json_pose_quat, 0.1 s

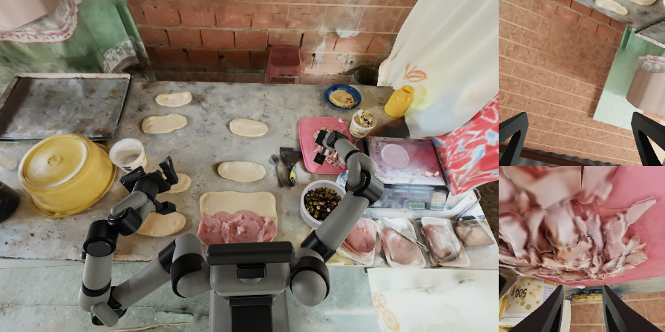R 595 -399 71, 49 -30 -82, 54 84 1, 33. L 275 255 445, 94 -1 -34, -11 94 -33, 89. Camera -133 16 1102, 51 -3 -86, -5 -100 1
{"right": {"position": [0.595, -0.399, 0.071], "rotation": [0.293, 0.267, 0.915, -0.080], "gripper": 0.033}, "left": {"position": [0.275, 0.255, 0.445], "rotation": [0.564, -0.140, 0.807, -0.104], "gripper": 0.089}}

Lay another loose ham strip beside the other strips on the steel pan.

{"right": {"position": [0.596, -0.398, 0.069], "rotation": [0.290, 0.259, 0.918, -0.080], "gripper": 0.032}}
